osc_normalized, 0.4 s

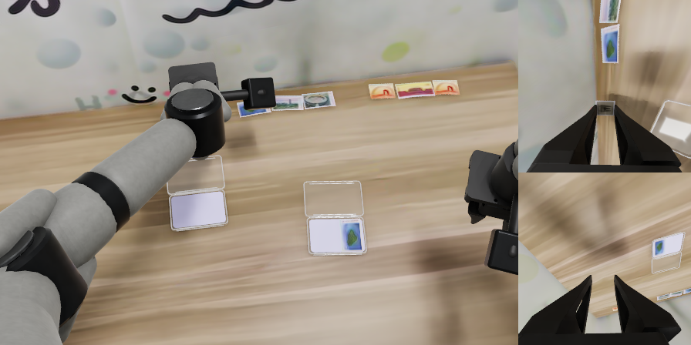R 342 -267 121, 1 0 -100, 40 92 0, 35. L 617 78 49, 52 -1 -85, -85 -1 -52, 27. Camera 25 66 830, 51 -7 -86, -14 -99 0

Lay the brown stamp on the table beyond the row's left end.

[0.000, 0.000, 0.000, 0.000, 0.000, 0.000, 0.23, 0.084, 0.180, -0.107, -0.001, -0.003, -0.003, 0.45]
